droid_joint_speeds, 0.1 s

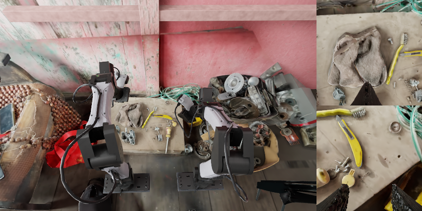R joints -4 85 47 -26 -29 -49, 329 -111 109, 41 46 -79, 77 -63 4, 46. L joints 9 91 81 -59 14 15, 362 183 205, 36 -20 -91, -19 -97 13, 0. Camera -103 36 872, 53 -2 -85, -3 -100 1

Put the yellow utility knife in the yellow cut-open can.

[0.03, 0.20, -0.03, 0.19, -0.10, -0.17, 0.52, 0.00, 0.01, 0.00, 0.00, 0.00, 0.00, 1.00]
